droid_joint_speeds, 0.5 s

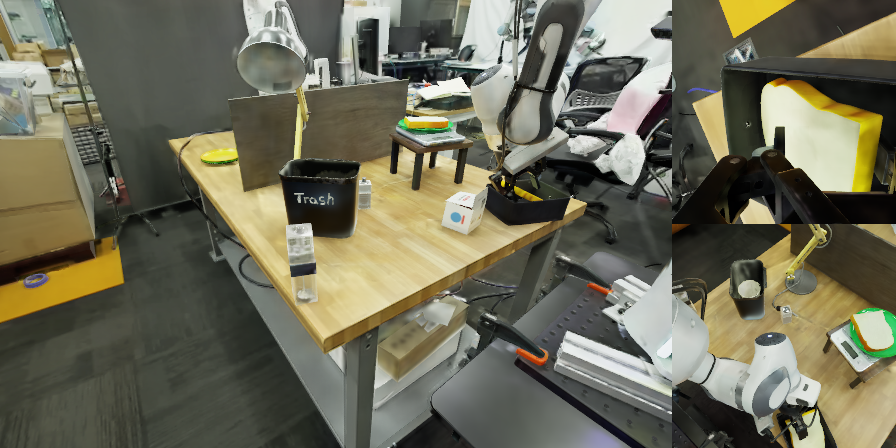R joints 2 27 -31 -135 -41 153 39, 388 -313 72, -23 -46 -86, 40 76 -52, 60. Camera 24 571 445, 71 -51 -49, -59 -81 -2

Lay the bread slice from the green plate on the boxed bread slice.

[0.05, -0.24, 0.03, -0.03, 0.02, -0.23, -0.03, 0.32]
